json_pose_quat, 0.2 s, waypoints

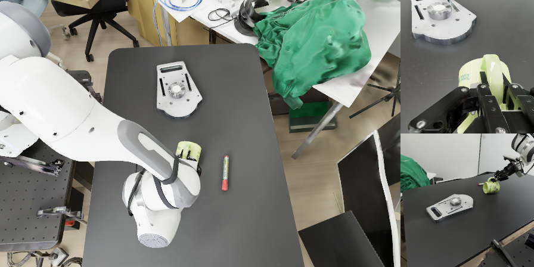R 557 -104 99, 22 84 -50, 97 -25 0, 17. Camera 582 -455 927, 3 46 -89, 100 -6 0
{"arm": {"position": [0.557, -0.104, 0.099], "rotation": [0.306, -0.685, -0.529, -0.396], "gripper": 0.017}}

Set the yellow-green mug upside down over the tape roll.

{"arm": {"position": [0.557, -0.104, 0.102], "rotation": [0.305, -0.686, -0.528, -0.397], "gripper": 0.000}}
